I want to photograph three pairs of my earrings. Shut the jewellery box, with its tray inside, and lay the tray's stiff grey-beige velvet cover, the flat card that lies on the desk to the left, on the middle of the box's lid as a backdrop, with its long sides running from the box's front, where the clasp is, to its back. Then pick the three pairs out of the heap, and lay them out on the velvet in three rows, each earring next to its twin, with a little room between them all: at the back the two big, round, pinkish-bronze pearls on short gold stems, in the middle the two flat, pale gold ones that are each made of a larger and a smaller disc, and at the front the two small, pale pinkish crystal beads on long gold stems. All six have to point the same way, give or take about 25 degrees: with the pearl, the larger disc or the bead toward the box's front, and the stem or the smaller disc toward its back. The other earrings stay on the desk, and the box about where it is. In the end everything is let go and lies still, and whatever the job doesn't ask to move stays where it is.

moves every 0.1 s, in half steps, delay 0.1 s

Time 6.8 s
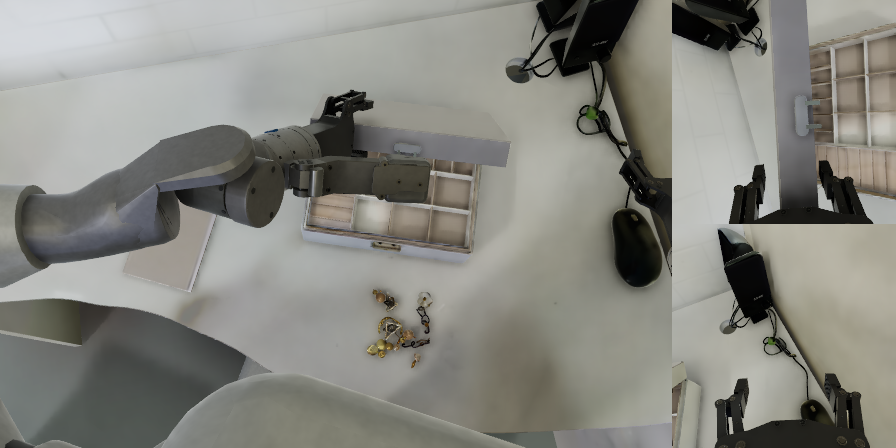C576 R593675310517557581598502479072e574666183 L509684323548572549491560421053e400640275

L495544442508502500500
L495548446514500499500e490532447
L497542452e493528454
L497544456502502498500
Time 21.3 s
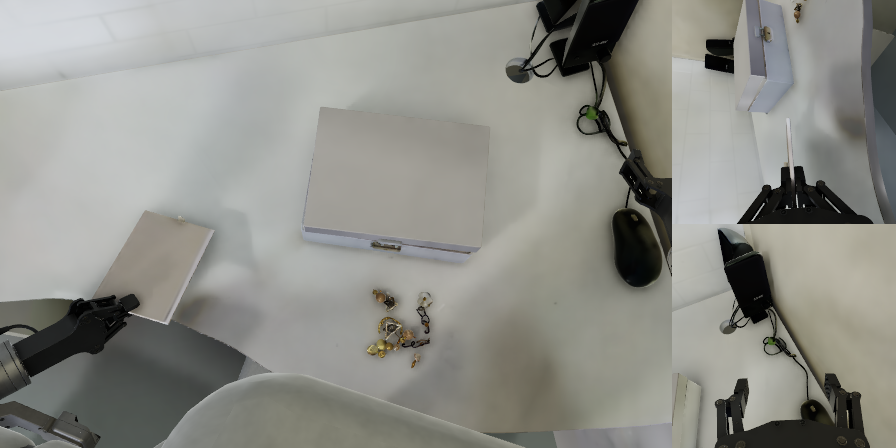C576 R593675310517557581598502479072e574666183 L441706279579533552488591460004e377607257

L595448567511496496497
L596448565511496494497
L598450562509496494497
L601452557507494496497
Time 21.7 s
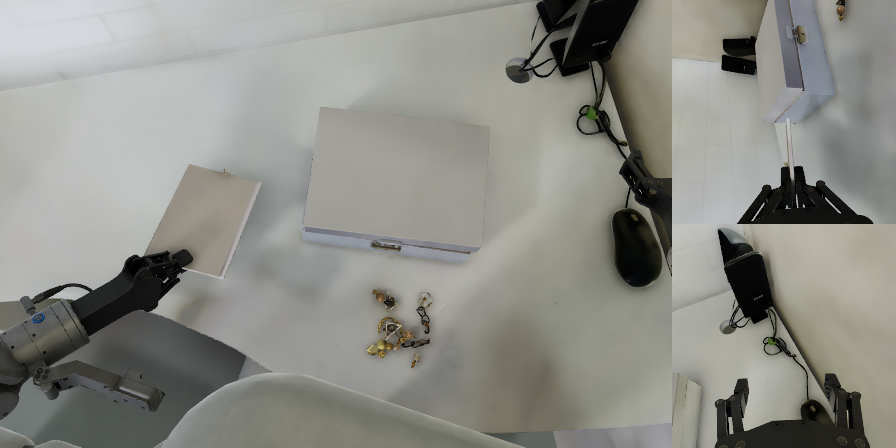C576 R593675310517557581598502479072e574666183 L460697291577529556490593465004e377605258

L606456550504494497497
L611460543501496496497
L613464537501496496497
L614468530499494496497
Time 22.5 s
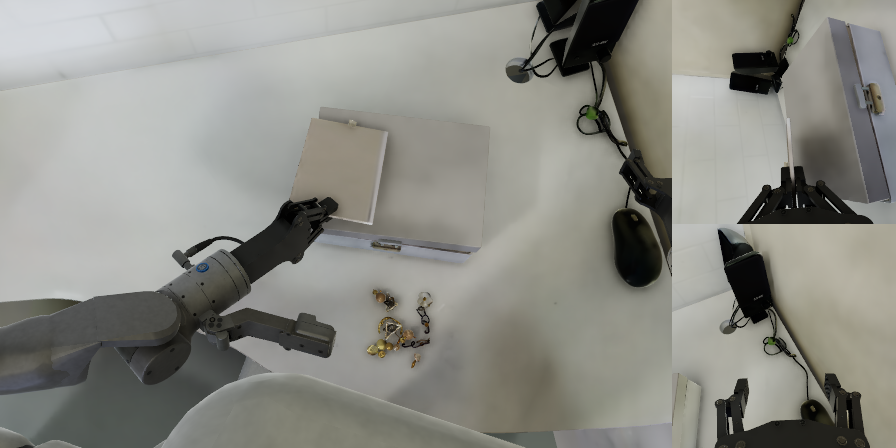C576 R593675310517557581598502479072e574666183 L503689304573533561491592461004e384634252

L595492518495496497497
L572510514
L536512509
L511502506
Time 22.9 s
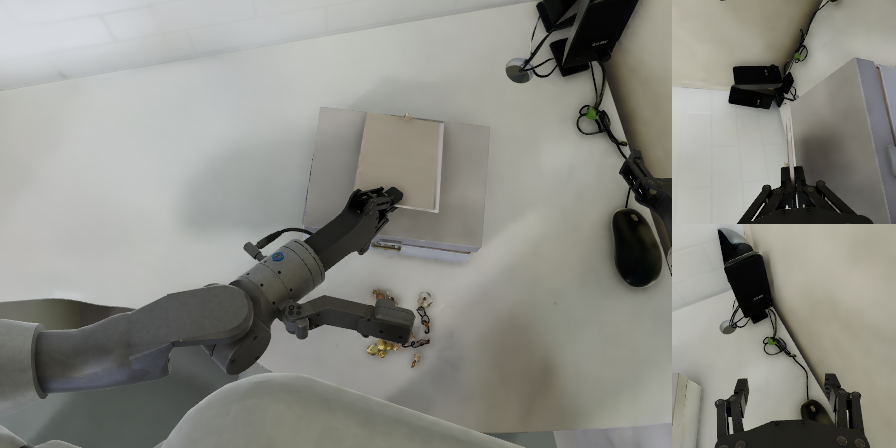C576 R593675310517557581598502479072e574666183 L520688306572534561493591458004e396651251

L501498504
L501498504
L501498504
L501498504
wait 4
L500506500500496500497
L500514500
L500522498498496498497
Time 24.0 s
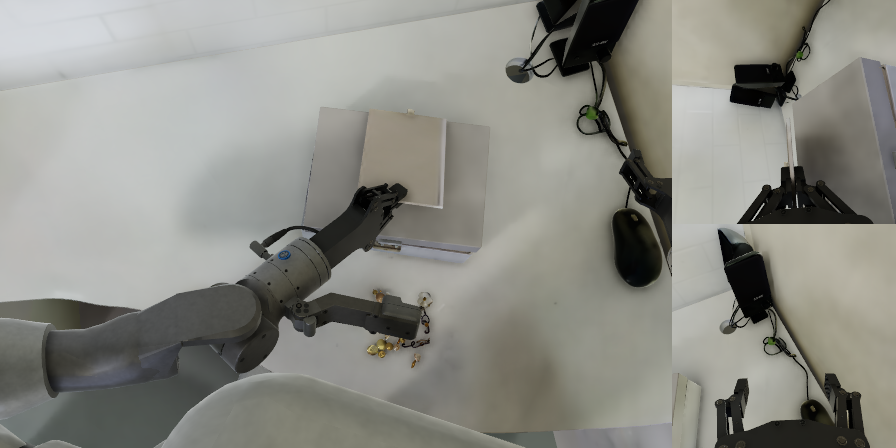C576 R593675310517557581598502479072e574666183 L521689308571533563494591459004e397653251

L500524498
L499520494494498501514
L496514491492500502511
L496512489490500502522
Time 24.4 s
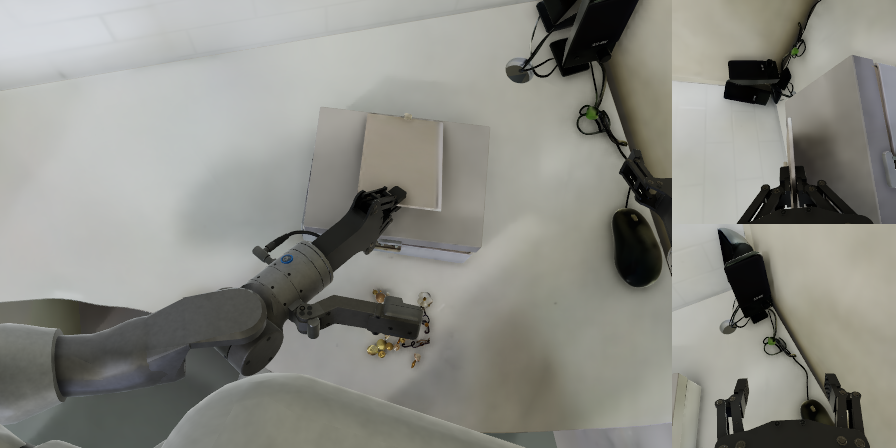C576 R593675310517557581598502479072e574666183 L521692307569534563495590457009e398654250

L494514491490500502515
L494520491488500500513
L496526489486500501506
L496530489486500503505
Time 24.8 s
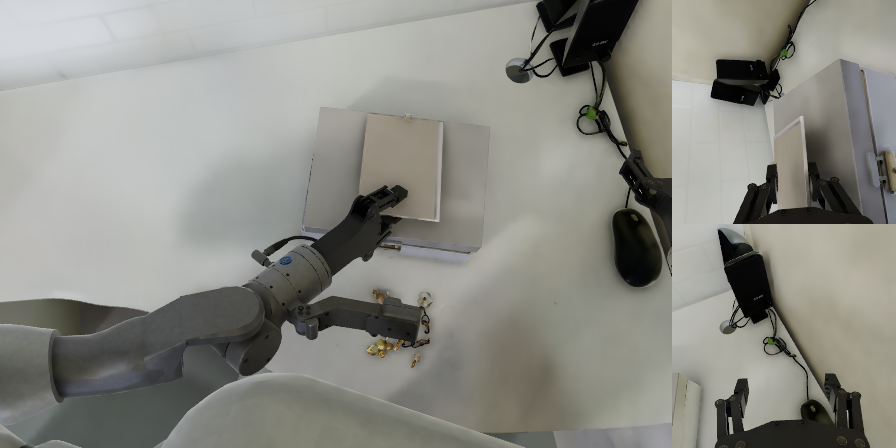C576 R593675310517557581598502479072e574666183 L520695306569539561495587450030e398654249

L496530489486500503500
L497520482488500502500
L496510478492500502500
L498504478492500500500
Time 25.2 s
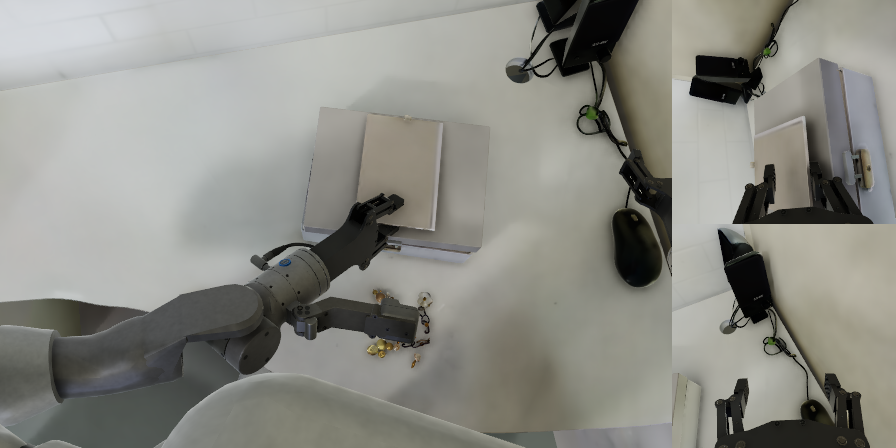C576 R593675310517557581598502479072e574666183 L520700303569545558493583444033e398654249

L497504484
L496502489
L495502487496500501500
L497504484
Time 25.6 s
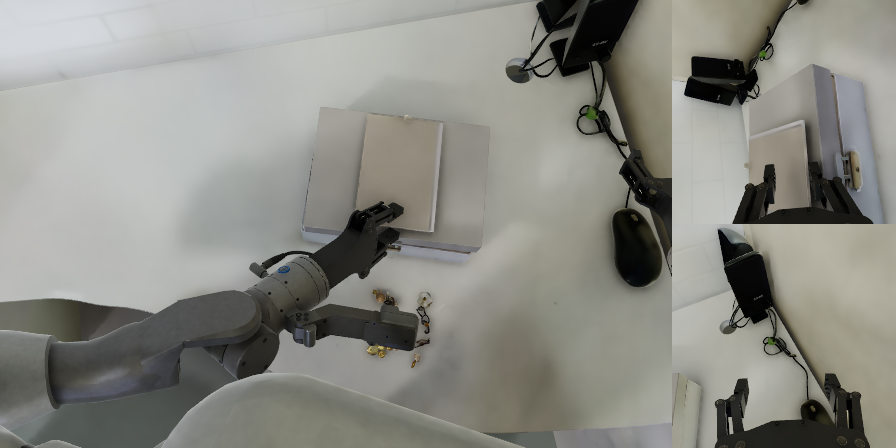C576 R593675310517557581598502479072e574666183 L519700301569546556494581442033e397654248

L497504484494500501500
L497504484
L498502488
L498504490
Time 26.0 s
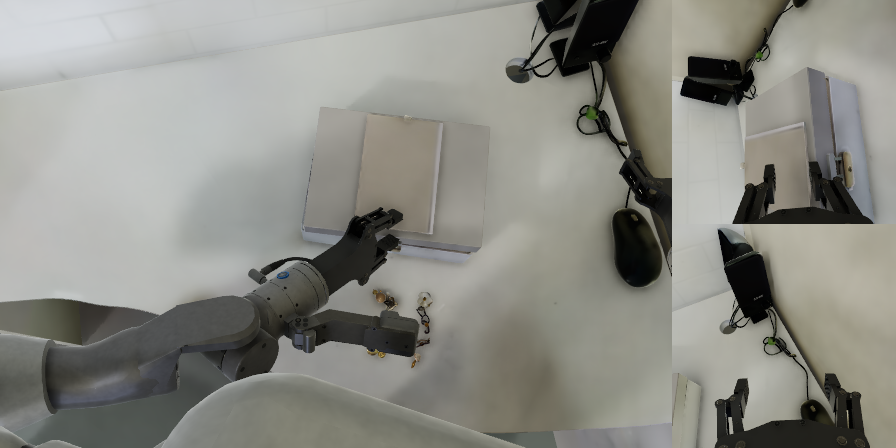C576 R593675310517557581598502479072e574666183 L519700299568547555494580440033e397653247

L497502495
L497502496
L497502496
L499502496
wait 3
L498500492497516505500
L499500486494532511500
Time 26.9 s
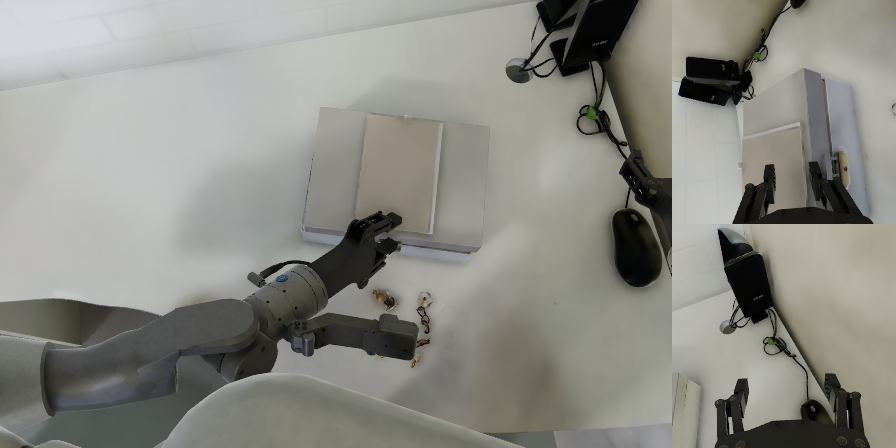C576 R593675310517557581598502479072e574666183 L519701297569549553491578439033e396652248

L496492489497546515500
L497488486497554517500
L494490489500556520500
L498488488502558520500
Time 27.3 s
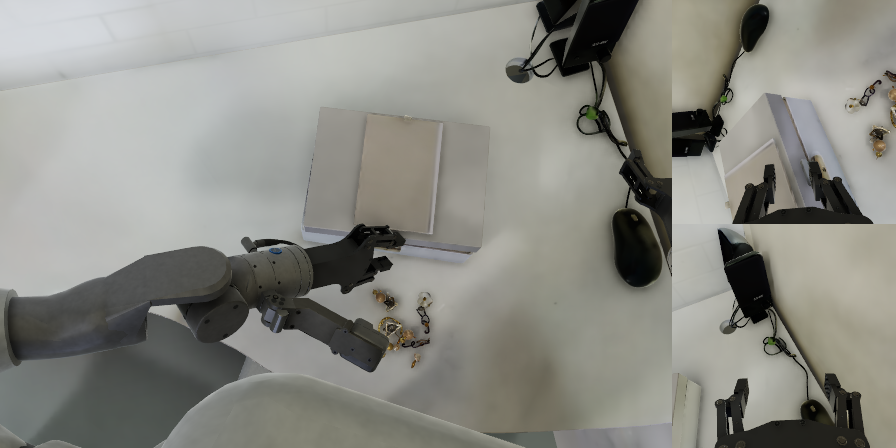C576 R593675310517557581598502479072e574666183 L519701291577560523461572443033e392643258

L496492491504558522500
L496492493506556521500
L498492490506556519500
L502490487508558519500
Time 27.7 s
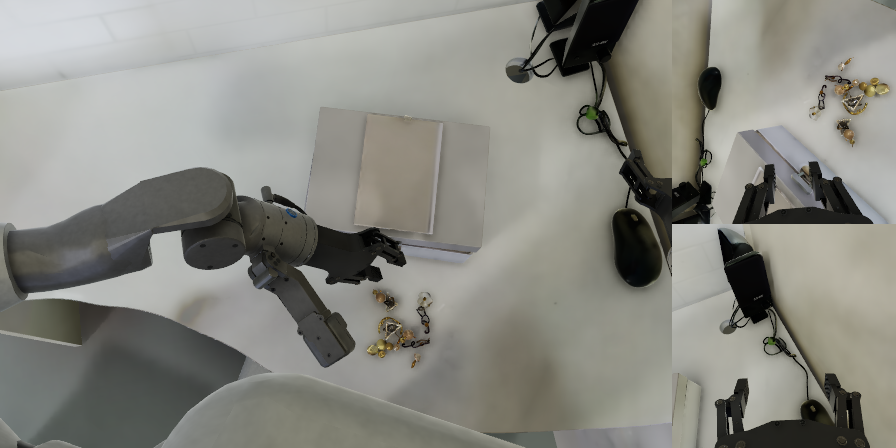C576 R593675310517557581598502479072e574666183 L517700285569572491429563469033e395640269

L502496487510558518496e556522544
L503498485512556518500e562520547
L503506485513556516500
L503510483515558515500
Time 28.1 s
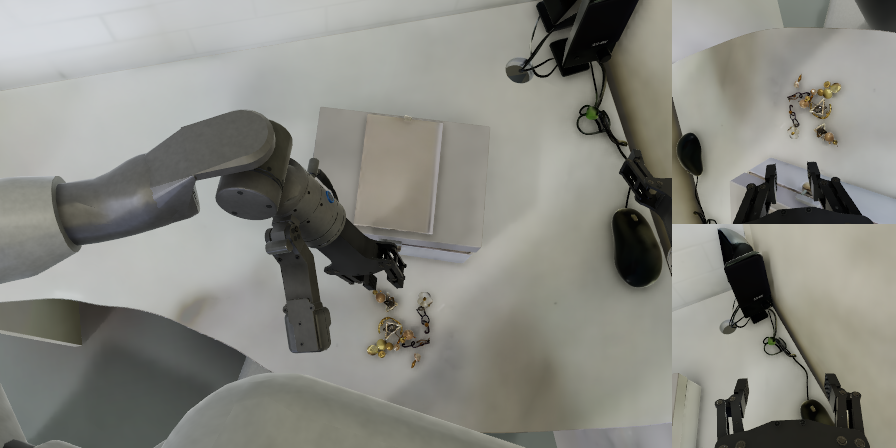C576 R593675310517557581598502479072e574666183 L516701280548582470415553507030e406643278

L502518481517558515500
L502522481517558513500e566482556
L500530482519558513500e563474553
L497532484523558512500
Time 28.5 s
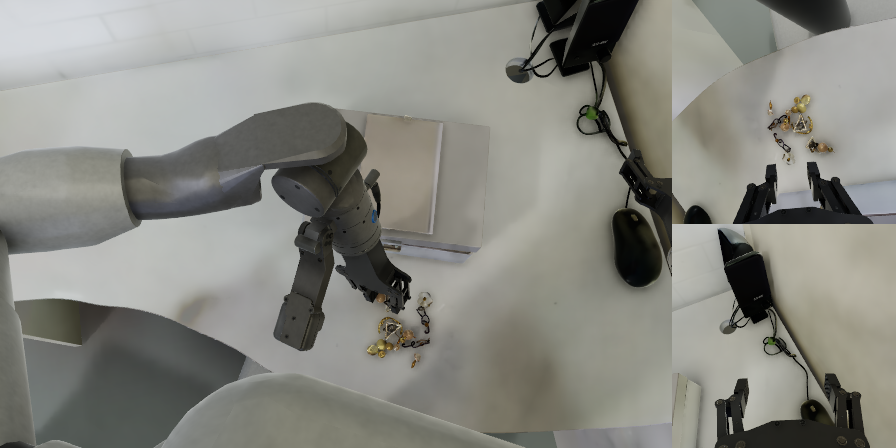C576 R593675310517557581598502479072e574666183 L515705275524590464422541548030e419642288

L498532480524558509495
L500532478524558508495
L499532476524558506500e556484526
L499532476523558502500e552480524
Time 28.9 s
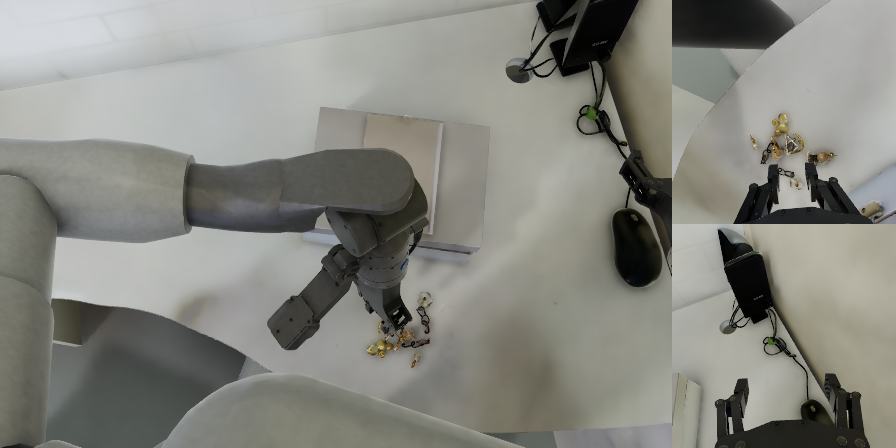C576 R593675310517557581598502479072e574666183 L514713271505596474449525582026e431642293

L496532478524560499500
L497532474524560497500
L500532467524558495500
L499534464521558494500e541472520
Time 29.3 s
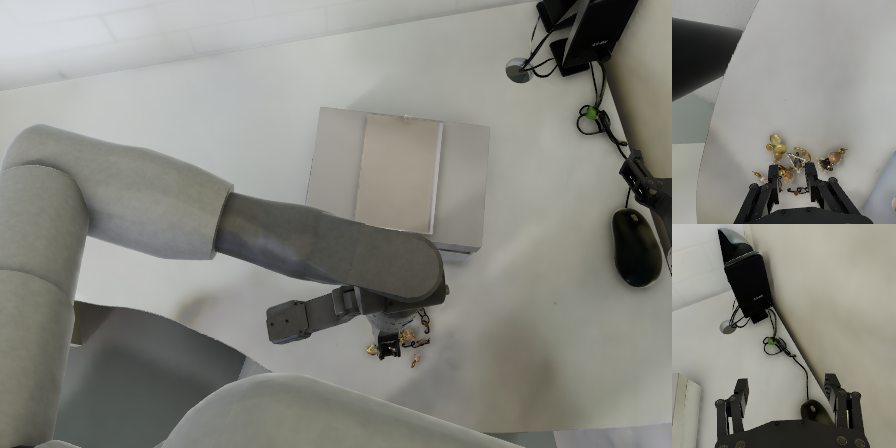C576 R593675310517557581598502479072e574666183 L514720267499600493489507599026e439641294

L498518478512536498500e529468523
L496502499504510501500
L501498504
hold
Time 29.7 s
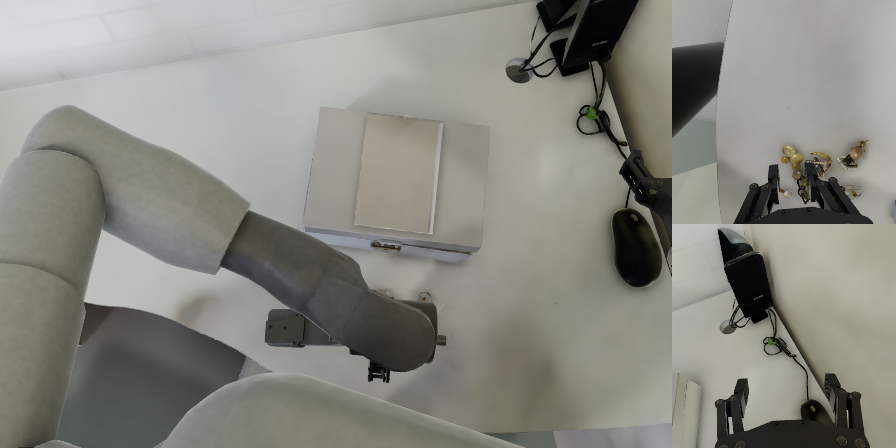C576 R593675310517557581598502479072e574666183 L513723263500600500509500600026e443639296

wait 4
L490520500
L477540498500496500500
L478538492e494496501
L489524494e513480514
L499512506
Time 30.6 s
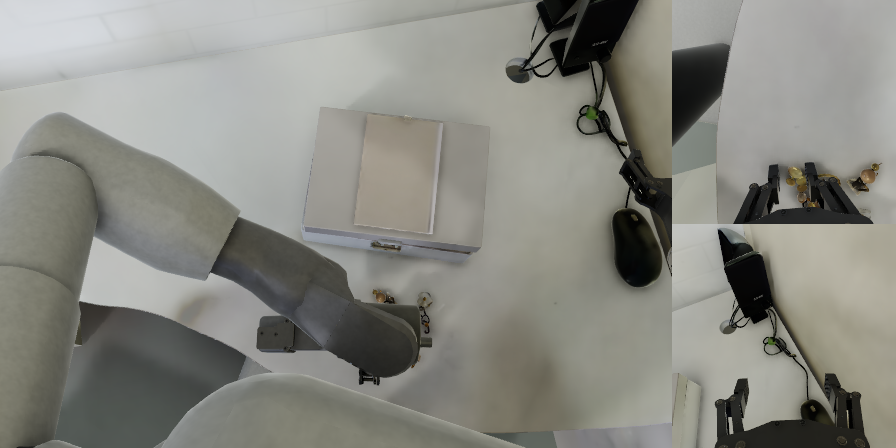C576 R593675310517557581598502479072e574666183 L511729263500600499507501600026e441639296

L498510502
L504506499e523476514
L508506498e532468518
L500500500
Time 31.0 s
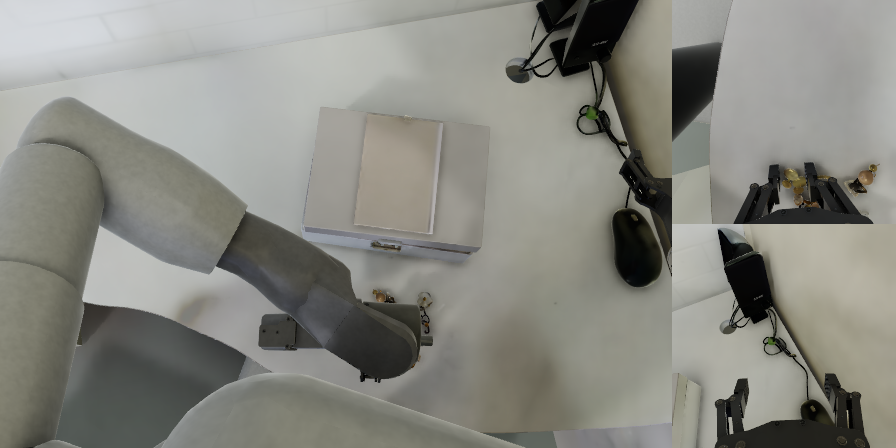C576 R593675310517557581598502479072e574666183 L511730263500600500507500600025e443637298

L500500500500500500500
L491506494
L491502498
L493502497
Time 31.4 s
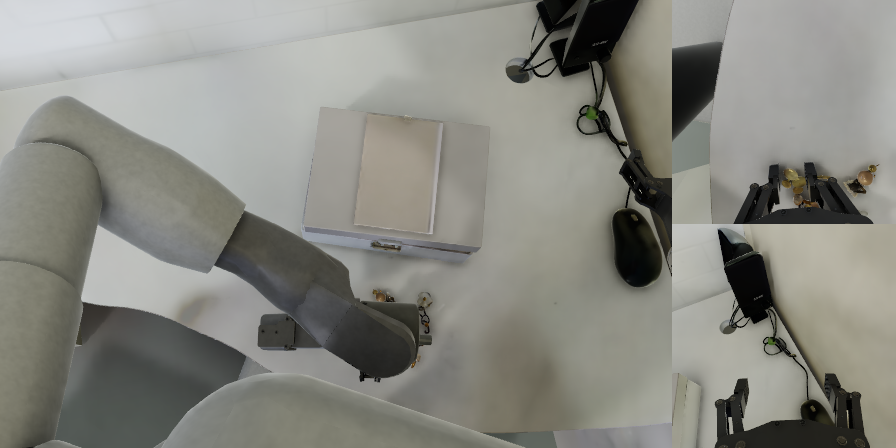C576 R593675310517557581598502479072e574666183 L511729263501600500507500600025e443636298

Le507490505
Le507490505
hold
hold
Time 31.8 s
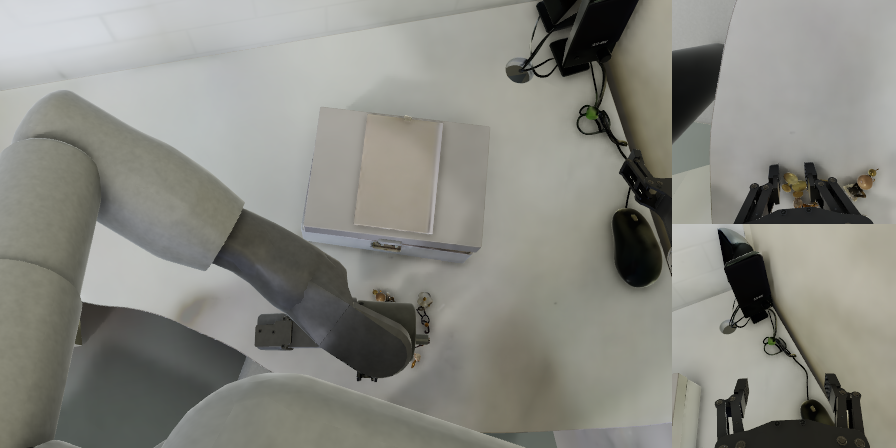C576 R593675310517557581598502479072e574666183 L510730264500600500507500600025e443635298

hold
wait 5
L504500499
L508500500502502502500
L507504503502502502495e529474513
